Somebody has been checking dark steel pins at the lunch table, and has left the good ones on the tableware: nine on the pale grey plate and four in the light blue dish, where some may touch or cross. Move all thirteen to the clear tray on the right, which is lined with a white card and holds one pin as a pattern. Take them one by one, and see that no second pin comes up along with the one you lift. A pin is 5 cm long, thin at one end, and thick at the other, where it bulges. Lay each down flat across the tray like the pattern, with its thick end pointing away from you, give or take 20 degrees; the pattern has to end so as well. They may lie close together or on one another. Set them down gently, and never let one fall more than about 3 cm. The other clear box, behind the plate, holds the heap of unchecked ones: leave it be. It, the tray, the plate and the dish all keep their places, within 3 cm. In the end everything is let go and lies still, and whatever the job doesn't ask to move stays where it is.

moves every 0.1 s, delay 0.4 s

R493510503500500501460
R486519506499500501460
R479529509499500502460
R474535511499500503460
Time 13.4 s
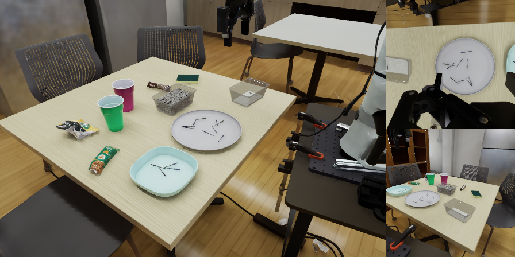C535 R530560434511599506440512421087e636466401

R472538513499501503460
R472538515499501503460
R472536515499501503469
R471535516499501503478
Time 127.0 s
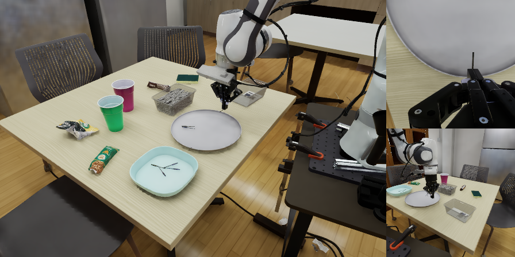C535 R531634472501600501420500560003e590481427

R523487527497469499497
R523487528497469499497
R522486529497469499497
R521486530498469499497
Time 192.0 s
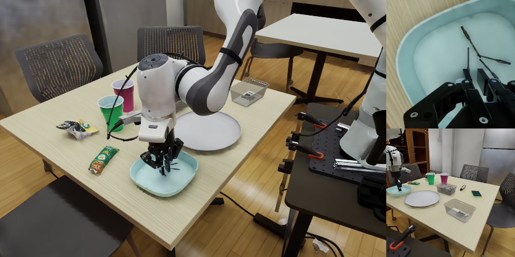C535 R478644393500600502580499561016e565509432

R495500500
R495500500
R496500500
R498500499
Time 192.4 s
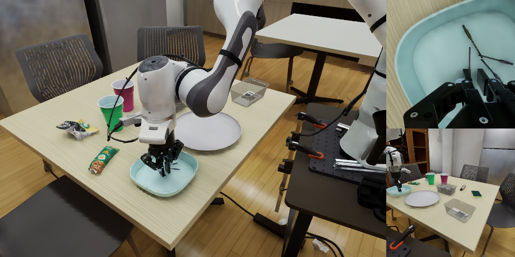C535 R478645393500600501579499561016e564510432

hold
hold
hold
hold
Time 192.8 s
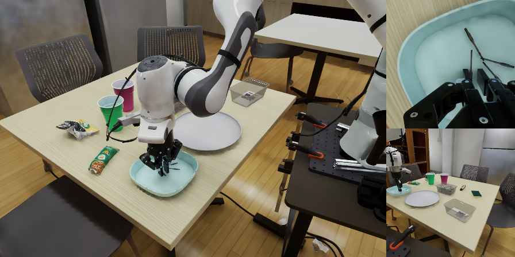C535 R477645393500600501579500562016e564511433

hold
hold
hold
R501500501
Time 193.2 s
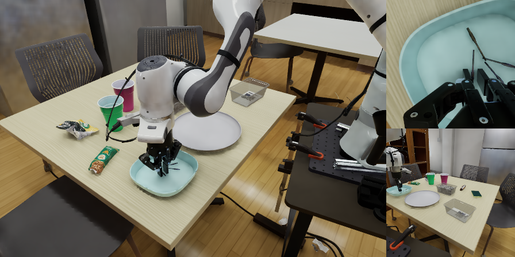C535 R477645393500600500578501562016e564511433

R501501500
hold
hold
R500501500500500499484
R500501500500500499484
R500500501500500499487
R500500501
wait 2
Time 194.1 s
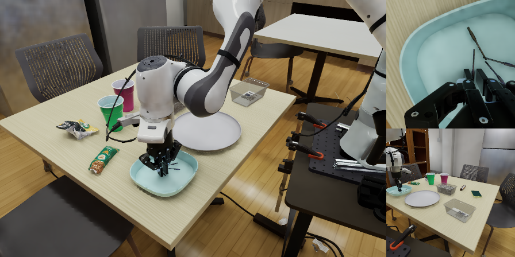C535 R477645393500600499578501562004e564511433

hold
hold
hold
hold
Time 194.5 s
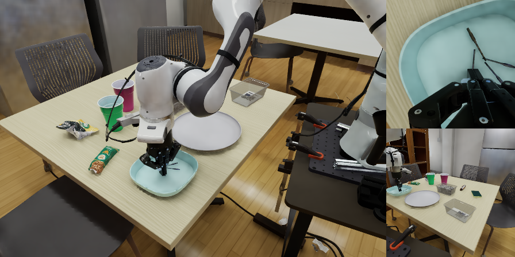C535 R477645393500600500578500562003e564511433

R501494499
R501488499
R501480499
R501474502
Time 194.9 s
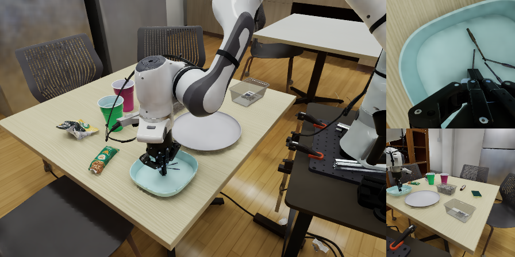C535 R477645393500600500578500562003e564511433

R501470504
R503469505
R504476505
R506484505
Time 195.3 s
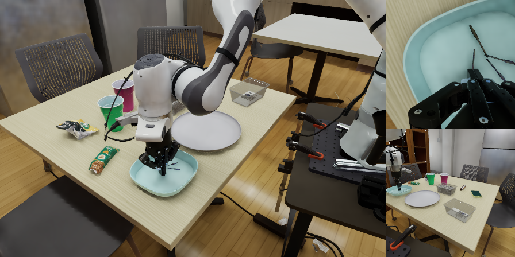C535 R476643391501600498578501562003e564511433

R508491505
R509494505
R509495505
R507495504
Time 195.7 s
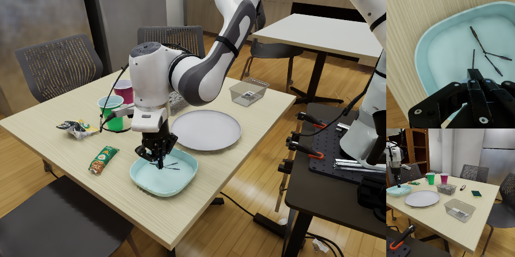C535 R475636392500600498579501562003e566508434

R505495503
R502496501
hold
hold
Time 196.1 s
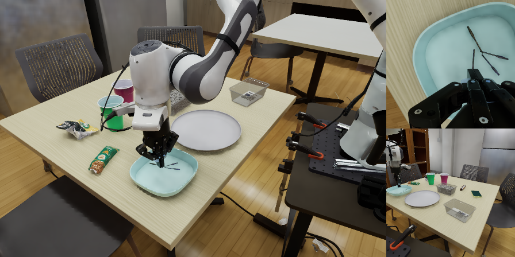C535 R476636392501600499578500562003e567507433

R498502499
R497503499
R497502499
R497502499
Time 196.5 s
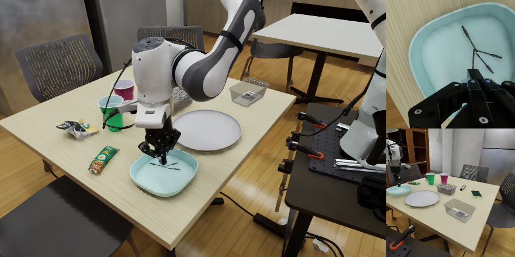C535 R477634393501600500578499562003e568505433

R498503500
R498503500
R499503500
R499502499
R499502498
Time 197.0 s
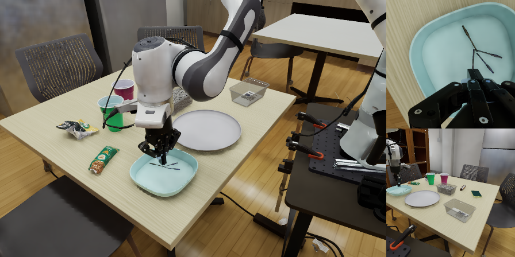C535 R477634393501600500578500562003e568505433

R499502498
R499501499
hold
hold
hold
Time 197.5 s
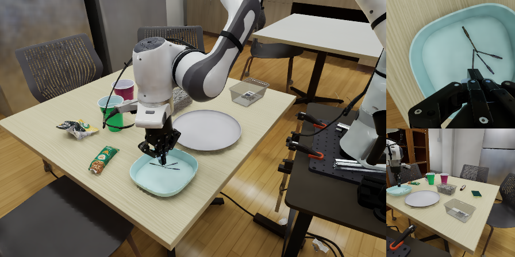C535 R477635393500600499578500562003e568505433

hold
R506498511501506500497
R513497522501513500497
R521495533501520500497
R529492541501524500497
R534489544501526500497
R537487544501527500497
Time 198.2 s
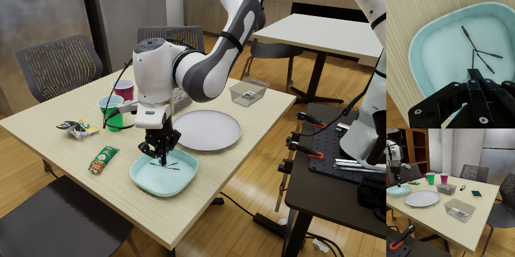C535 R477635394501600499581500558003e569504434

R538487543502527500497
R539487542502527500497
R539487541502527500497
R539487540502527500497
